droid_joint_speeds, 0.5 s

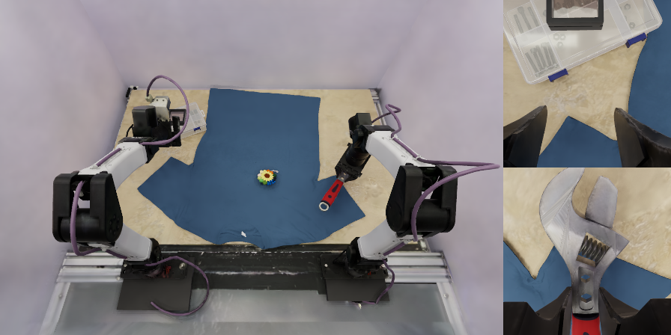R joints -1 94 63 -50 7 35, 287 -312 68, 14 -14 -98, -59 -81 3, 23. L joints 0 90 54 -3 0 0, 422 300 115, 77 -1 -63, -1 -100 1, 63. Camera -110 11 855, 48 0 -88, 0 -100 0

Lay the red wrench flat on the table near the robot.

[0.48, 0.14, 0.20, -0.13, 0.08, 0.42, 1.00, -0.22, -0.35, -0.29, 0.00, -0.01, -0.02, 0.30]
